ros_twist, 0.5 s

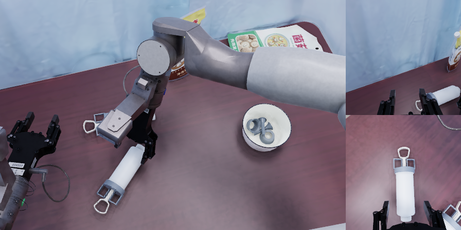R 393 104 88, -36 38 -85, 73 68 0, 64. L 463 261 193, 89 -37 -26, -39 -92 0, 44. Camera 105 85 846, 42 -11 -90, -26 -97 0

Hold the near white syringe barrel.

right_twist: {linear: {x: -0.008, y: 0.010, z: -0.060}, angular: {x: 0.02, y: 0.02, z: 0.03}}
right_gripper: {position: 0.064}
left_twist: {linear: {x: 0.000, y: 0.000, z: 0.000}, angular: {x: 0.00, y: 0.00, z: 0.00}}
left_gripper: {position: 0.045}
